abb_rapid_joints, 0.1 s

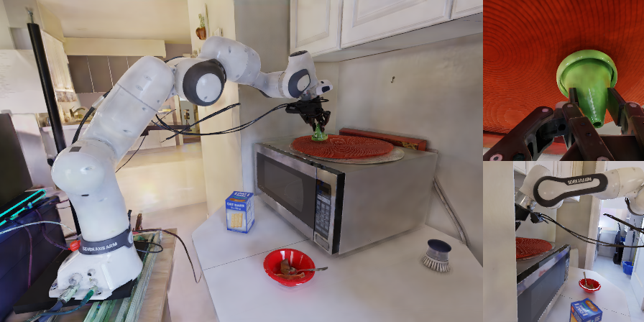R joints 10 41 22 -65 -13 134 -2, 783 372 377, 41 28 -87, -55 83 1, 35. Camera 287 -615 537, 14 95 -27, 99 -15 -4
MoveAbsJ [10.3,41.2,21.9,-65.4,-12.8,134.1,-2.2], vmax, fine, tool0;
g_MoveTo 34.8;

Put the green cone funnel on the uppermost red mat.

MoveAbsJ [10.0,42.8,22.5,-63.5,-12.6,133.6,-4.4], vmax, fine, tool0;
g_MoveTo 0.0;
